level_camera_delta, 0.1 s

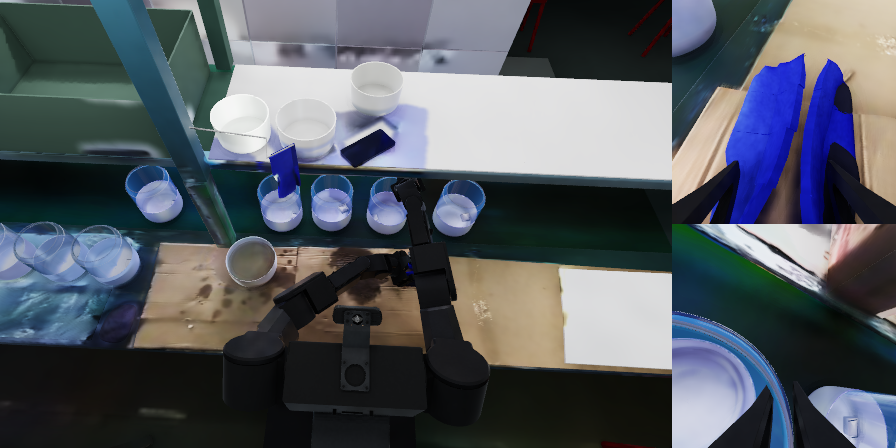R 274 1079 839, 19 71 68, 87 -44 22, 14. L 294 1226 576, 82 55 17, 21 0 -98, 65. Camera 1254, 1 85 53, 100 -2 0

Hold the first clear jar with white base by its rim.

R499504498499500500486 L494507502500499502458
